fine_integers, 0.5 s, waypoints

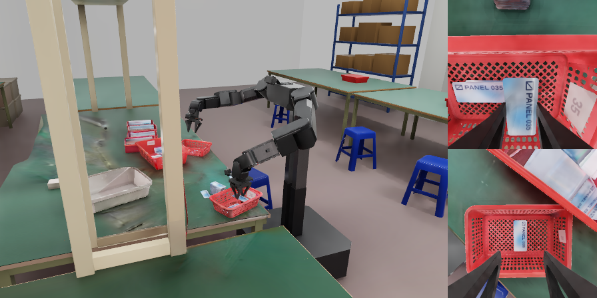R 456 -396 155, 26 27 -93, 74 -67 2, 49. L 429 375 53, 2 -7 -100, -93 -38 1, 34. Camera 982 1690 807, -32 -88 -34, -94 34 0
45568,-39596,15460,-26988,-11998,-5361,4919,42859,37512,5288,25694,-17290,813,3429

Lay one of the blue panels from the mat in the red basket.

45569,-39589,15463,-26977,-12012,-5358,4998,42775,37407,3241,25700,-17351,854,2630
